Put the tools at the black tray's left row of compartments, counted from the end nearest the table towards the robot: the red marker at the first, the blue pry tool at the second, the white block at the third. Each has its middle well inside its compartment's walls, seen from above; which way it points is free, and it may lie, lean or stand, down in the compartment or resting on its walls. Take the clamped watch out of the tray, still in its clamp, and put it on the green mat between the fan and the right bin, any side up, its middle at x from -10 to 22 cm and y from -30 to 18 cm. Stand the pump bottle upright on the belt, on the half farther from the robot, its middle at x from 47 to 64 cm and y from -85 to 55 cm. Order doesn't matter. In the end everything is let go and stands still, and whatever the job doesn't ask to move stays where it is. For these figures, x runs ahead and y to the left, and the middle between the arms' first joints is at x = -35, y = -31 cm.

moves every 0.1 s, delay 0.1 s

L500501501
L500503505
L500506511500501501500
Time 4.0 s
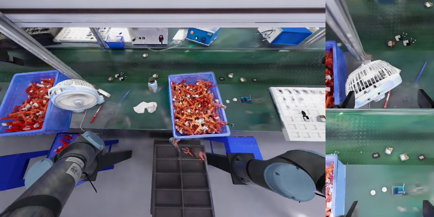C568 R636559314502587549600498499088 L367563319502589545600499498088

L500510519501502502500
L501515528501503503500
L503520537502504504500
L507525545502505504500
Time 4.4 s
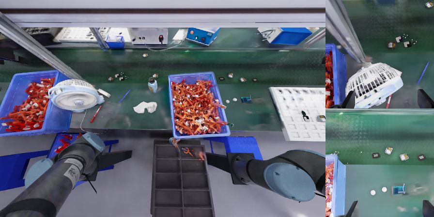C568 R636559314502587549600498499088 L367565323501589546600500497088

L513531552503505505500
L521536558504506505500
L530540562505506505500
L541545565506507505500
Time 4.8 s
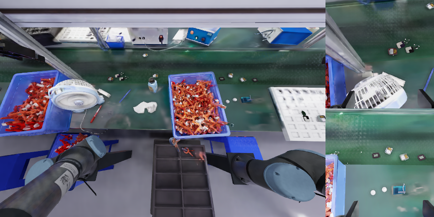C568 R636559314502587549600498499088 L370571334500588548600504492088

L552549565507507505500
L564552564508508504500
L575555560509508504500
L586557553510508503500
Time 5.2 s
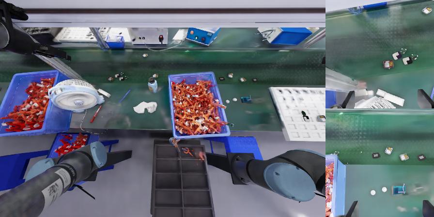C568 R636559314502587549600498499088 L381583350499585552599509487088

L596559545511508502500
L605559535512508500500
L611559524512508499500
L615558511513508497500
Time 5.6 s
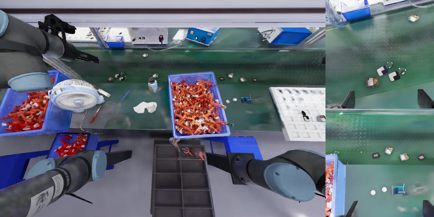C568 R636559314502587549600498499088 L403596362501580560597512481088

L616556499513508496500
L614554487513508495500
L611550477512508494500
L605547468511507493500
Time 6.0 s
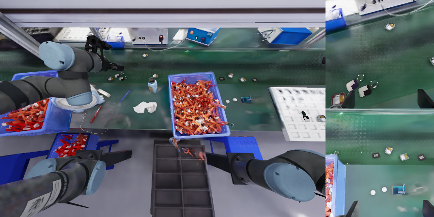C568 R636559314502587549600498499088 L430610364508573568596512476088

L597542461510507492500
L589538456510507492500
L579534453509506492500
L568529453508506492500
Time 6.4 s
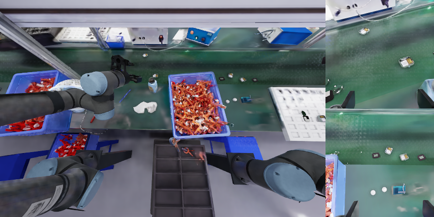C568 R636559314502587549600498499088 L454620356516566573595509471088

L558525455506505493500
L547520460505504493500
L536516467504503495500
L525511475503503496500
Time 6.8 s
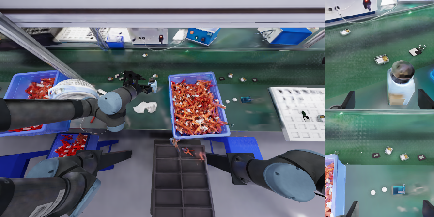C568 R636559314502587549600498499088 L469627345523560576594505467088

L516507484502502498500
L509505490
L504503495
L502502498
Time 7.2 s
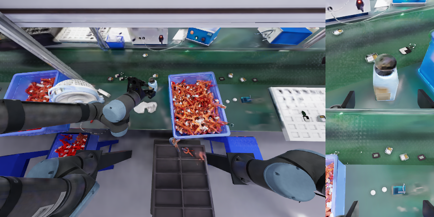C568 R636559314502587549600498499088 L474628340526558577594503466088

hold
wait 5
L501504503
L503509507500499499500
L504513510
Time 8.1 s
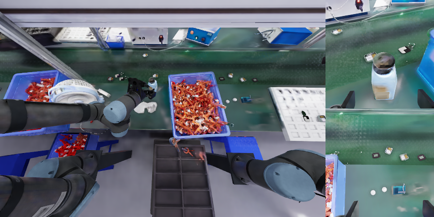C568 R636559314502587549600498499088 L474629340526558577594503465088

L505516513500498499500
L505516514
L506516515
L506515517
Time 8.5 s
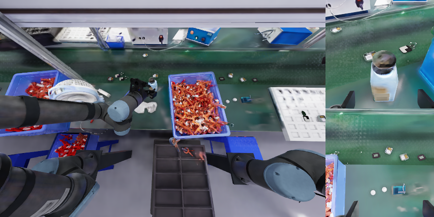C568 R636559314502587549600498499088 L475633343526558577594503466088

L506514518
L506514519
L506514520
L506514520500499500494
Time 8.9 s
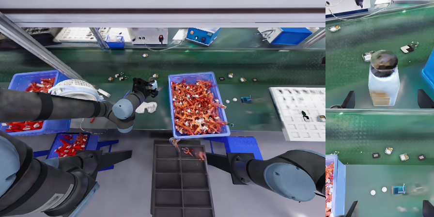C568 R636559314502587549600498499088 L477637347526558577594502467088

L506514520500499500494
L506514520500500500494
L505513521
L505513521
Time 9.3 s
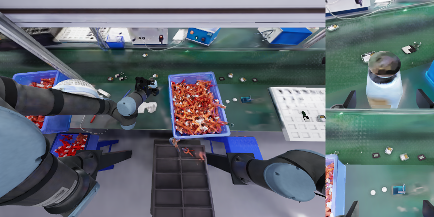C568 R636559314502587549600498499088 L479640351525558577594502467083

L504510516500500500460
L503507511500500500460
L501503507500500500460
L501501504
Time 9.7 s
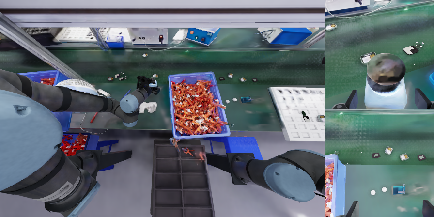C568 R636559314502587549600498499088 L480643355525558577594502467082

L500499502500500500460
L500499502500500500460
L500499501500500500460
L499498501500500500460
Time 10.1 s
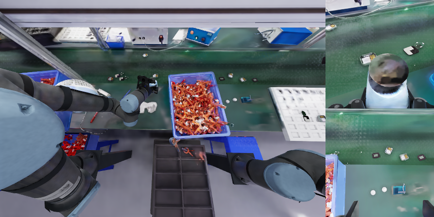C568 R636559314502587549600498499088 L480643355525558577594502467051

L500490503500500500460
L500483506
L500469517499492500490
L501457527498484499490
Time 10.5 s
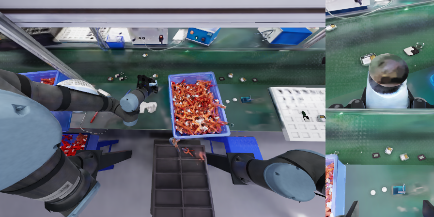C568 R636559314502587549600498499088 L480642356525559577594502467051

L502451538497476499490
L504448544497472499490
L503459536498477499490
L502470525499484499490
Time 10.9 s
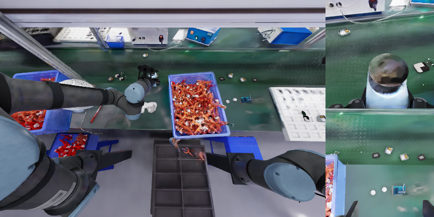C568 R636559314502587549600498499088 L480632364512561579599501483051

L502481513500491500490
L501489506500495500490
L501493502
L501495501
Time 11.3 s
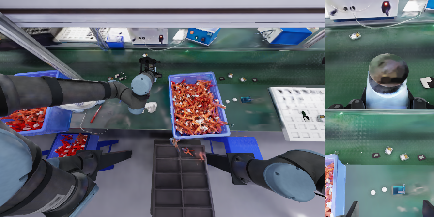C568 R636559314502587549600498499088 L480627369504561579600501494051

L501497500
L501498500
hold
hold
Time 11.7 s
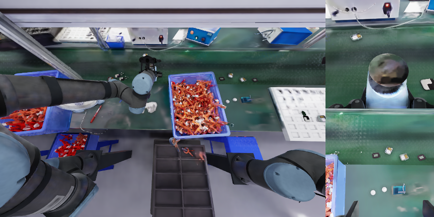C568 R636559314502587549600498499088 L481626369503561579600501495051

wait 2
L494502511500499500490
L476507541499493500490
L447513582498484499490
L410522624497474499490
L419520608498477499490
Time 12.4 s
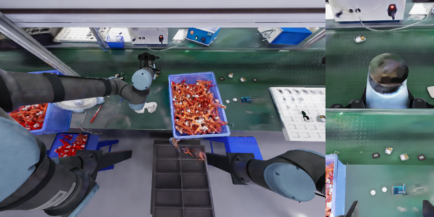C568 R636559314502587549600498499088 L476626378500561579600501500051

L436516581498482500490
L413521593498479500490
L382527609498474500490
L395524593498477500490
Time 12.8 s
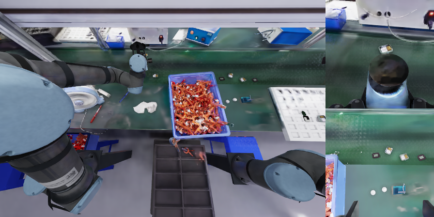C568 R636559314502587549600498499088 L460630400488562577599500516051

L418519569498482500490
L404522570498481499490
L395524568498480499490
L411520556499483499490
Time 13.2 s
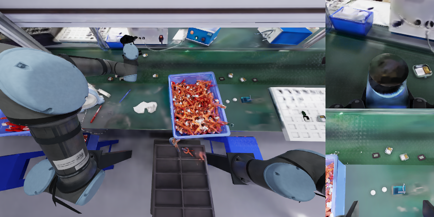C568 R636559314502587549600498499088 L434635423473563572594500535051

L421518546499485500490
L448513528499490500490
L468509516499494500490
L482507509499497500490
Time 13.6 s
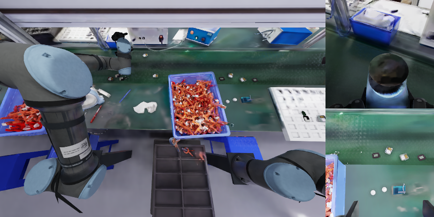C568 R636559314502587549600498499088 L415639435464564568589500547051

L490505504
L494504502
L497504501
L498503500
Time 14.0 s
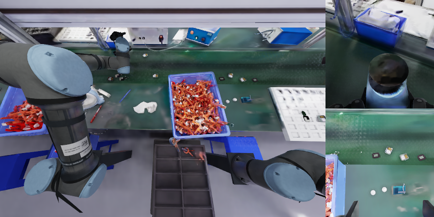C568 R636559314502587549600498499088 L412639437463564567588500548051

L499503500
hold
hold
hold
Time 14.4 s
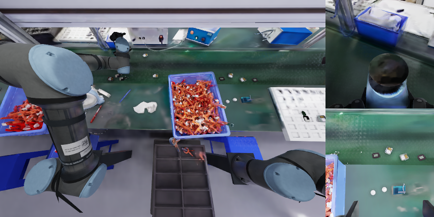C568 R636559314502587549600498499088 L411640437463565567588500548051

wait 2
L501505500
L501511500
L501512500
L500511500
L500509500
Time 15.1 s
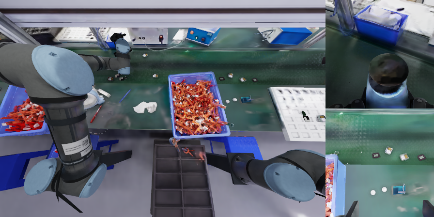C568 R636559314502587549600498499088 L411642437463565567588500548051

L500506499500500500537
L500504499500500500537
L500502499500500500537
L501501499500500500537
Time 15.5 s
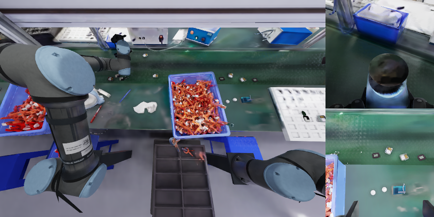C568 R636559314502587549600498499088 L411644437463565567588500548051

L501500499500500500536
L500500499500500500522
L504494493500500500508
L508488487
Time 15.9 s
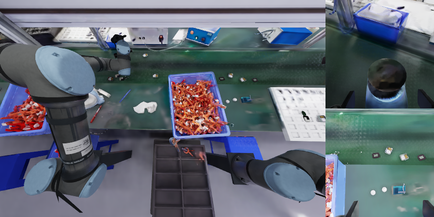C568 R636559314502587549600498499088 L411644437463564567588500548088

L516478474500494499500
L523468463500489497500
L520473468500490498500
L515479476500492498500
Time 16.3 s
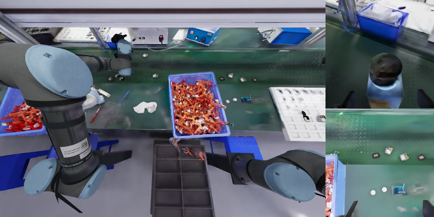C568 R636559314502587549600498499088 L414640431461565565586500552088

L508487486500495499500
L504492493
L502495497
L501496499
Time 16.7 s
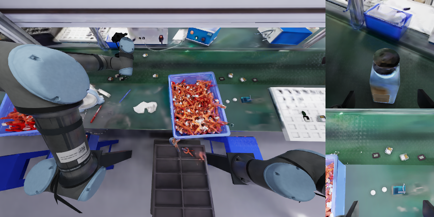C568 R636559314502587549600498499088 L417637427458566563583499556088

L501497500
L500498500
hold
hold
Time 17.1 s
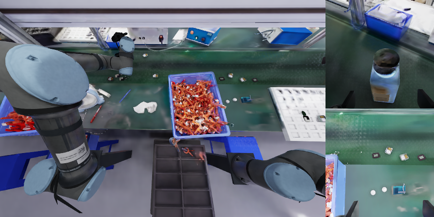C568 R636559314502587549600498499088 L417636426458566563582499557088

hold
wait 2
L499502495
L498506480499496499500
L497513456499492498500
